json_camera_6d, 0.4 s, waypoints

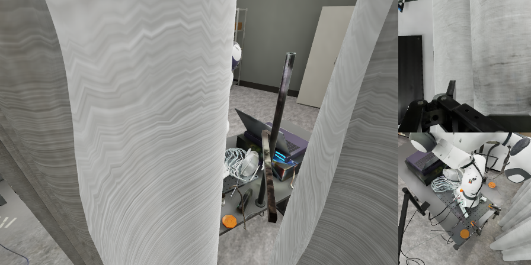R -348 -39 528, -56 70 -44, 79 30 -54, 87. Camera 805, 0 -86 -52
{"arm": {"position": [-0.348, -0.039, 0.528], "rotation": [0.245, 0.649, 0.721, 0.789, 0.299, -0.537], "gripper": 0.087}}

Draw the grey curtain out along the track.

{"arm": {"position": [-0.438, -0.076, 0.588], "rotation": [0.261, 0.652, 0.711, 0.720, 0.359, -0.594], "gripper": 0.087}}
